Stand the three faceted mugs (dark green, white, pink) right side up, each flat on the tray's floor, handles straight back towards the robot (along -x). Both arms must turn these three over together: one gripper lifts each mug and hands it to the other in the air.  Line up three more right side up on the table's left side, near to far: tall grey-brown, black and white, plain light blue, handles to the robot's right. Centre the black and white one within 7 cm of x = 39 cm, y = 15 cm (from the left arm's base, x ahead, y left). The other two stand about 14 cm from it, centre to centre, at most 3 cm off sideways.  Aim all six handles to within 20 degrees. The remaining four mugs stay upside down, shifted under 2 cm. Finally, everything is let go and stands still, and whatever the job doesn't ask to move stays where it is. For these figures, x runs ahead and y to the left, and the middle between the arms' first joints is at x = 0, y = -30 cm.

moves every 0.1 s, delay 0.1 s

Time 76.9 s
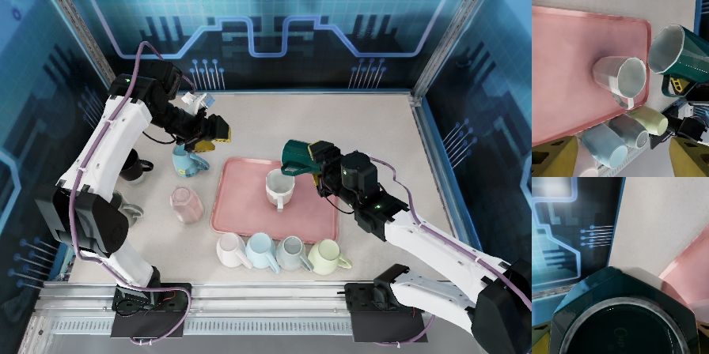C560 R529663361454536581519593469077 L468648358568573507574433493060

R473429507524502531490 L507480494494502481500
R475424505525502532490 L508480495493502481500
R485427505522503527490 L507484495494502484500
R479431501522501529490 L508483497493501483500
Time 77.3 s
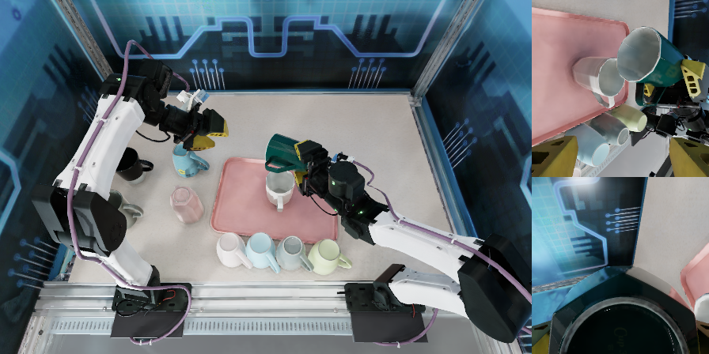C560 R519661362448520583503598478077 L468644358576564506565424495060

R477435497521500530490 L509483499493501483500
R479437496520500529490 L508485499493501484500
R483436495519500529490 L508486501493501485500
R488433495519500529490 L507488502494501486500
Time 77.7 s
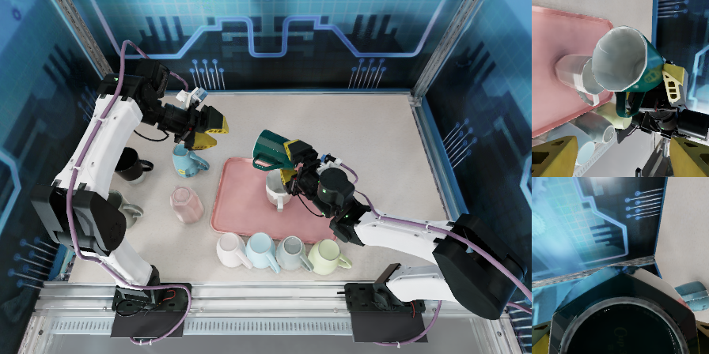C560 R511659361444507583490598485077 L469641358582558504558418498060

R490434495518500528490 L507489503495501487500
R491438494517500525490 L507491504496501488500
R494441494515500523490 L506492505496501489500
R495442494515500522490 L506493505496501489500
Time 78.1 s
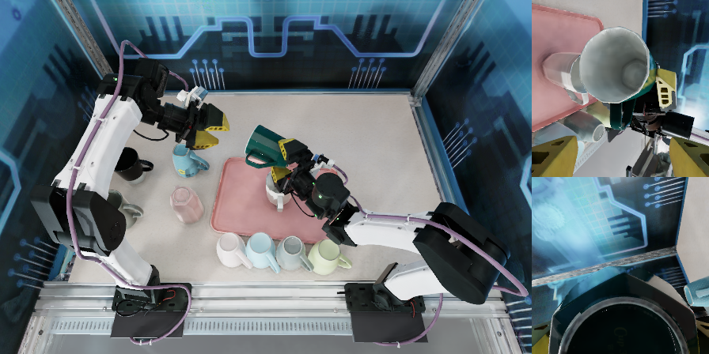C560 R506656361443495582478597491077 L471639358585553503553415500060

R495443494514500522490 L506493505496502489500
R494444493514500522490 L506493505496502489500
R495445493514500522490 L506494505496502490500
R498444494513500520490 L505495505496502491500
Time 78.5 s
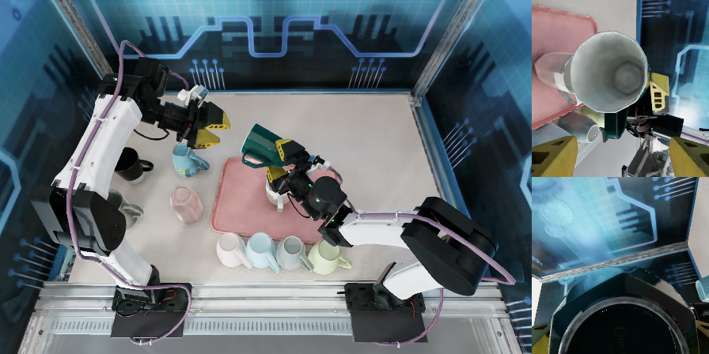C560 R504655361443490582473596493077 L471638358586551503551414501060

R501444495512501519490 L504496506496502491500
R502445496512501517490 L504497506497502492500
R501446495512500517490 L504497506497501492500
R501448495511500516490 L503498506497501492500
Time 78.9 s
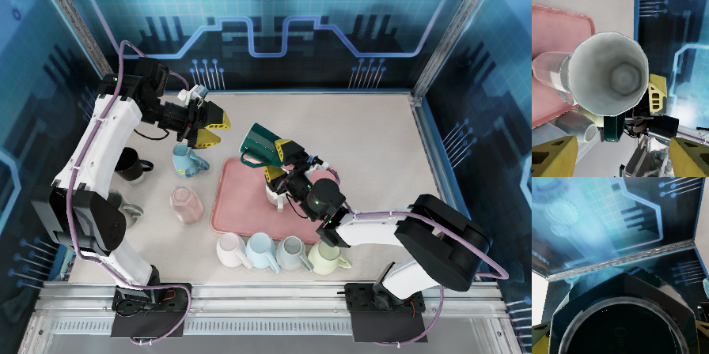C560 R503654360444487582470595495077 L472637358587550502550413501060

R501451496510500515490 L503498506497501493500
R502458497509500512490 L502499504497501495500
R504470497507500509490 L502498502499501496500
R504481497504500505490 L502496500
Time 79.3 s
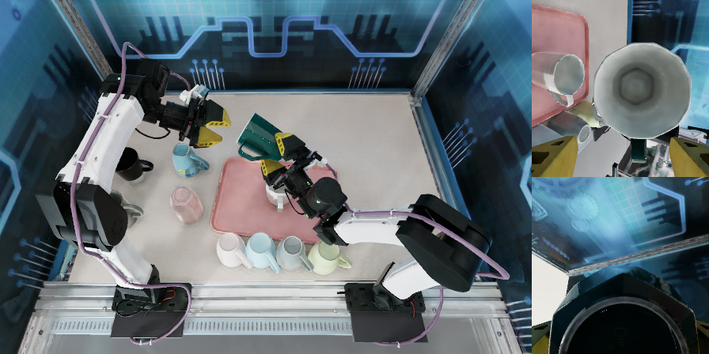C560 R502645360446476581460592501077 L472638359589545500545411504060

R502490498502500503490 L501495499
R500497499 L500497499
L499498499
R498503500
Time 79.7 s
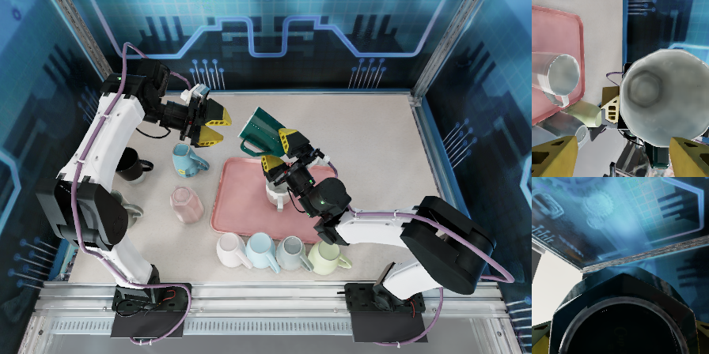C560 R503641360448470580456590504077 L473637359590543500543410503060

R499503500
R499504500
R499504500
R499504500
R499503500
R499503500
R499503500
R499503500
R499503500 L505501499
R499503501 L510504500
R499503501 L518508502501498501500
R499503501 L524513503501497502500
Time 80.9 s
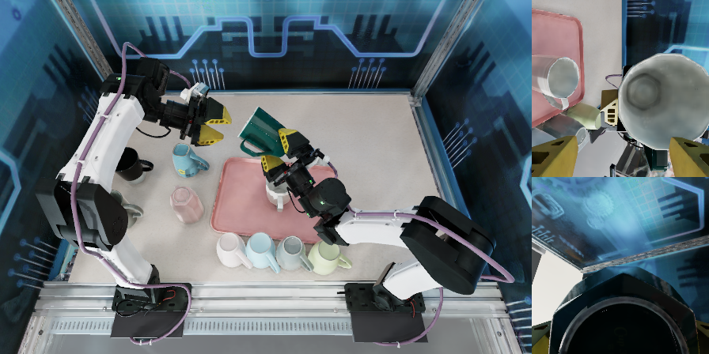C560 R503641360448470580456590504077 L473637360590543501543410503060

R499503501 L520512503500497502500
R499503501 L518511506501497502500
R499502500 L515512507501497502500
L516513504501498503500
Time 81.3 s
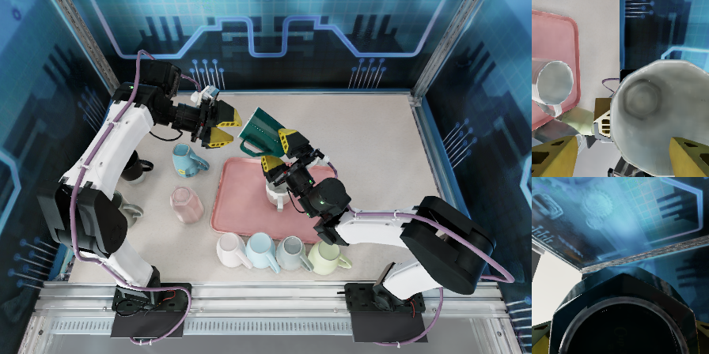C560 R503641360448471580456590504077 L479639360591542502542409503060

L512511503501498503500
L510509503501498503500
L508510503501498503500
L510511501501498503500
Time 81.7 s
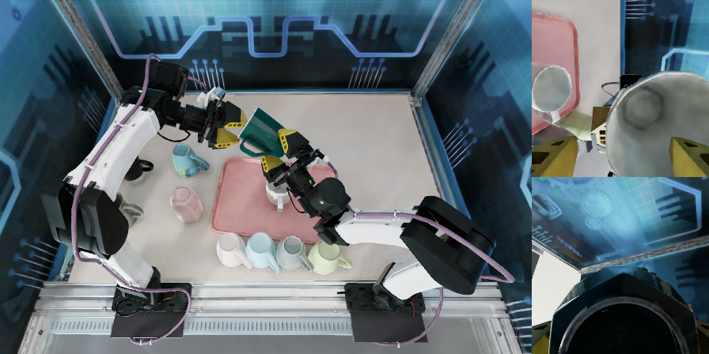C560 R503642360448471580457590504077 L483640361591542502542409503060

L509511500
L509511501
L509509501
L508508501
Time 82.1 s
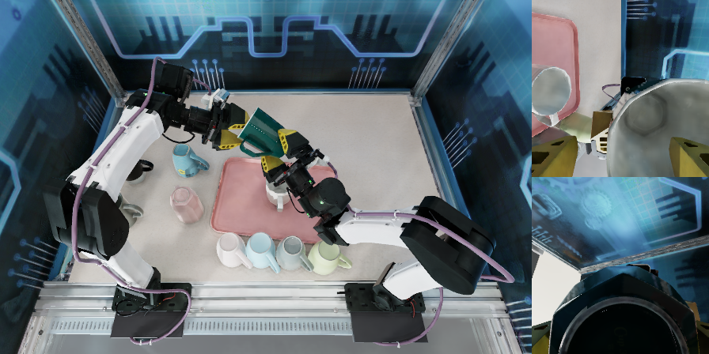C560 R503642360447471580457590504077 L485642361590543502543410504060

L506508500
L504507501
L503507500
L503507500
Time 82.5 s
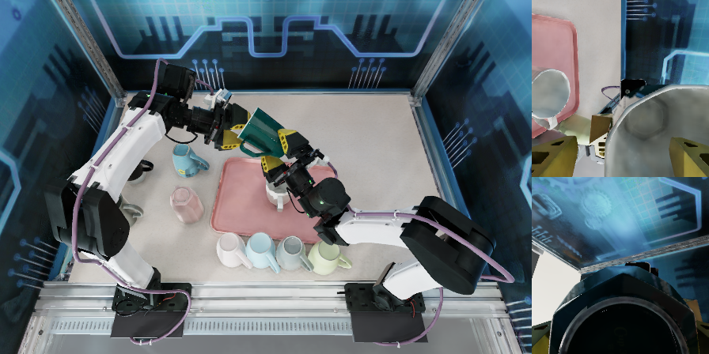C560 R503642360447471580457590504077 L486642361590543502543410503060

L503507500501499502460
L502505500500499502460
L501503501501499501460
L500501500500499501479
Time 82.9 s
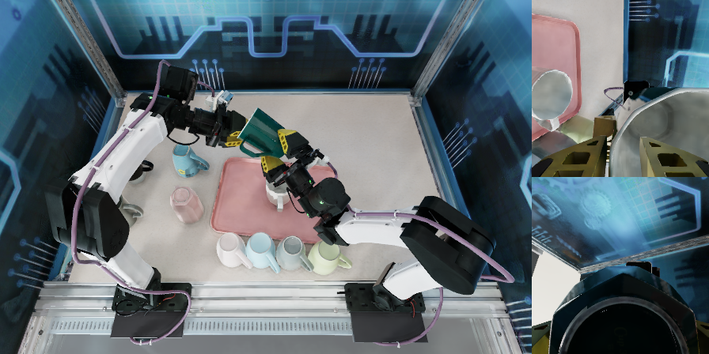C560 R503642360447472580457590504077 L486644361590544503544410504016

L501500500502501500491
L502496500505502499493
L502496500505503499493
L502496500505502499493
L502496500504502499493
L502496500504502499493
L501496500504502499493
L501496500504502499493
L502496500504502499493
L502496500504502499493
L501496500504502499493
L501496500504502499493
L501497500504502499493
L501497500504502499493
L501497500504502499493
L501497500503502499493
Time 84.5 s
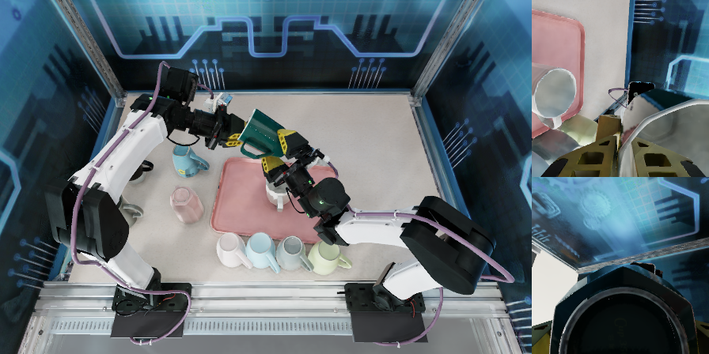C560 R503642360448472580459591505077 L486645361589546504545411508008

L501497500503502499493
R500499500500499502517 L501497500503502499493
R500499500500499502517 L501497501502501499493
R500500500500500500513 L501497500500500499494
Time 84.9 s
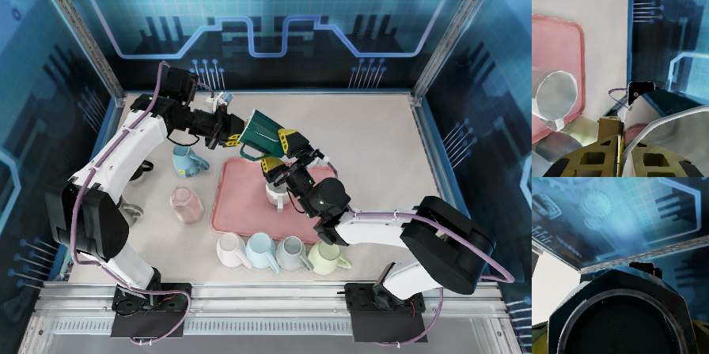C560 R503641359448470580453588502086 L487645361589545504545411498007

R500509503501503490500 L497500500489495499494
R499511503502504488500 L495501500485493500494
R499511503503505487500 L495502499484493500494
R503513498503504487500 L493500504484493500494
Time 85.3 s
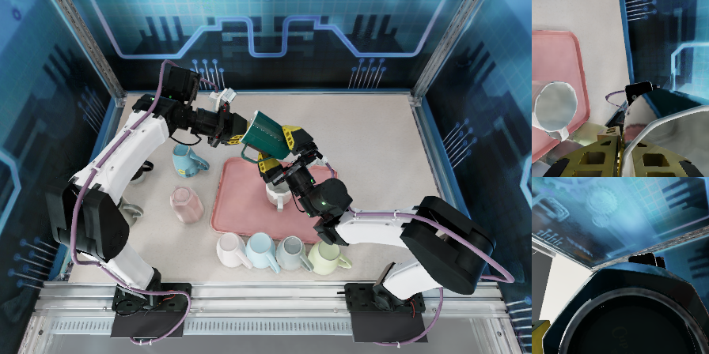C560 R503639359448468579447585500093 L488644362590544504544411489007

R507515493502504488500 L490498509485494500494
R514518483501504489500 L485495517486495500494
R519524474501504489500 L483497524486496500494
R519528469502502485500 L479507524486496504494
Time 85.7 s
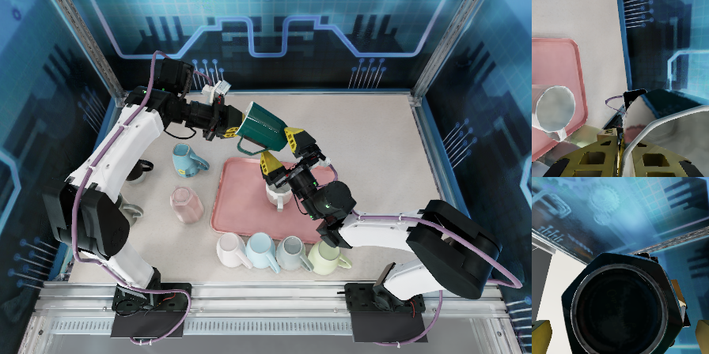C560 R505639356447467578449586501093 L485639365590544507544411490007

R517528468505501482500 L476514520486495507494
R511525473508499477500 L476520507487494513494
R502526477510497472500 L477524499489493517494
R493529481511494468500 L478529494490491521494
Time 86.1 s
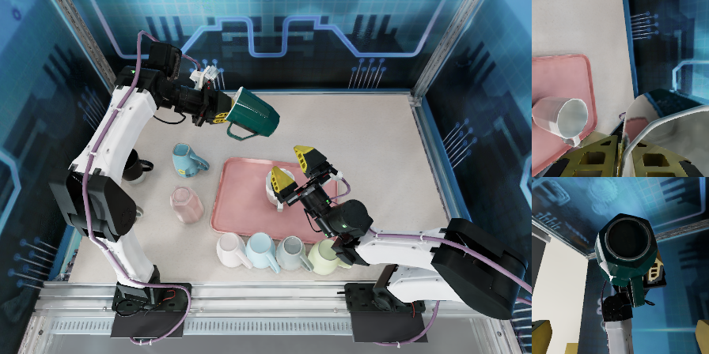C560 R510640346442467575455589505093 L478637372587549511550414489007

R487537483510493464500 L478531493491490523494
R485544484509492462500 L477528492493489523494
R485547484510492461500 L477523489495489523494
R486548485510492461500 L479519486497490522494
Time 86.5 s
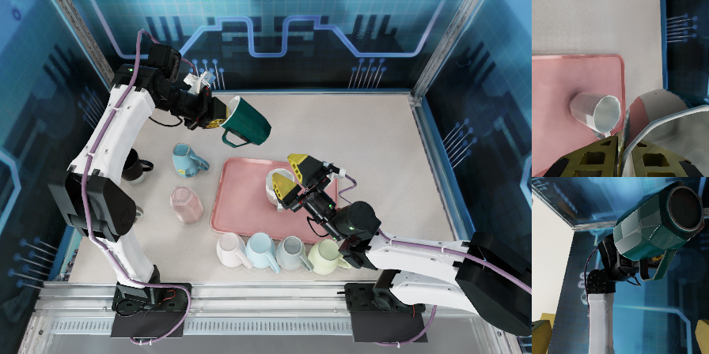C560 R508639341430469565471595514093 L472643373575565516566426491007

R487548486511491461500 L481518483497490522494
R488548487511491462500 L481522482495490522494
R488544487512490463500 L480526484495489522494
R488540487513490464500 L478528485495488521494
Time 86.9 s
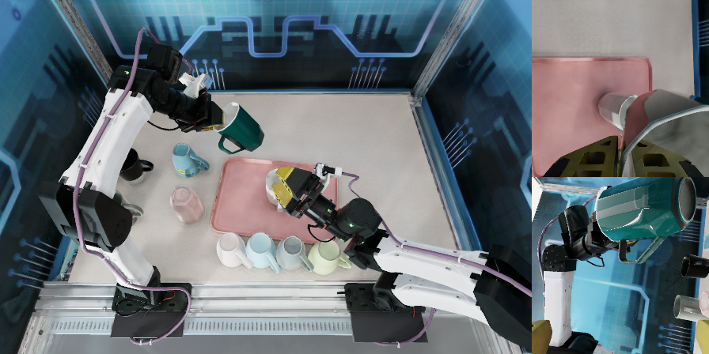C560 R504643336418482554494597523093 L468644370561576524579440489007

R489536487514489466500 L477527485496488521494
R492535487514489466500 L477524487497488521494
R493537488514489466500 L477521488498487520494
R495537488514488467500 L477521488499487520494
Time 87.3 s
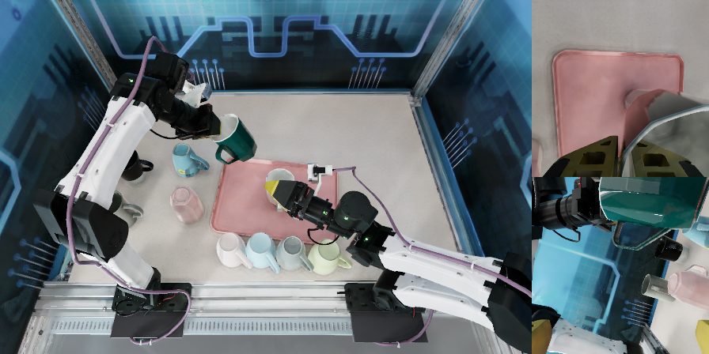C560 R500646332410497543513593535093 L464649366546584528589455490007

R496538488514487467500 L476522488499487520494
R499538487514487468500 L478522491499487519494
R500537486514486468500 L480522493500486519494
R502536486514485469500 L484525494501486519494
